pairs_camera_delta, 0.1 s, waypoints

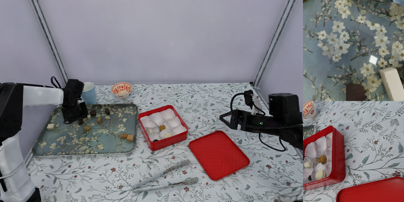R 300 69 680, -50 -5 87, 85 17 50, 92. L -351 80 870, -17 39 91, 91 -29 30, 38. Camera 667, -3 -75 -66

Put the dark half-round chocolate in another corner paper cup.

R: position x=+0 y=+0 z=+0 rotation rx=+0.1 ry=+0.0 rz=-0.1 | L: position x=+0 y=+11 z=+10 rotation rx=-1.3 ry=-0.3 rz=-0.3 grip=+1
